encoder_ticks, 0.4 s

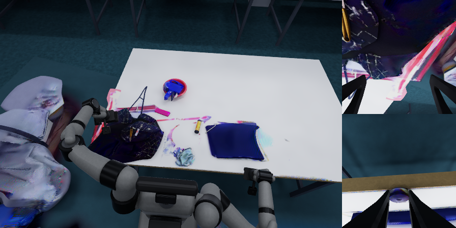R joints 55 64 58 -124 -115 -63 9, 252 -462 17, 36 -1 -93, 8 100 2, 26. L joints -67 60 -68 -69 -64 -56 -26, 454 406 160, 18 6 -98, -29 96 0, 89. Camera -138 -15 1204, 55 3 -84, 8 -100 1
2673,2782,2713,639,738,1326,2154,26,1289,2734,1280,1264,1318,1408,1756,89

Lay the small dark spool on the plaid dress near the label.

2673,2776,2744,626,744,1298,2161,17,1289,2734,1280,1264,1318,1408,1756,90
